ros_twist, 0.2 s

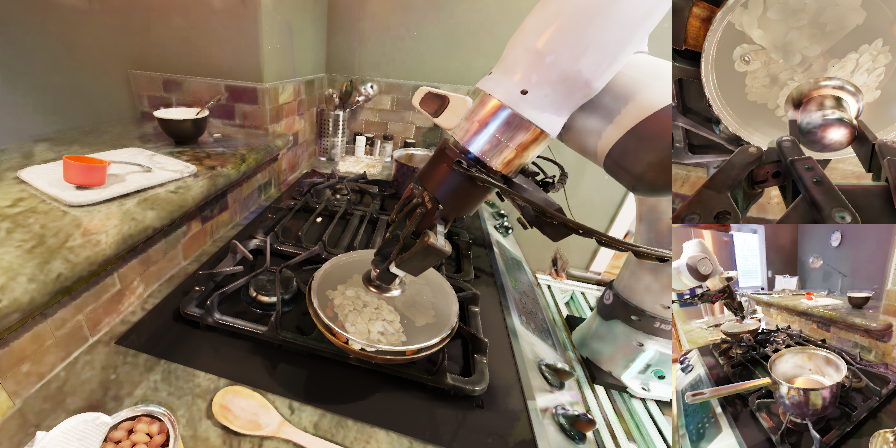R 438 237 148, 44 6 -90, -23 97 -5, 44. Camera 410 584 387, 24 -85 -48, -95 -30 6

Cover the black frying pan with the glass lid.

twist: {linear: {x: 0.002, y: 0.002, z: -0.004}, angular: {x: 0.00, y: 0.00, z: 0.00}}
gripper: {position: 0.004}
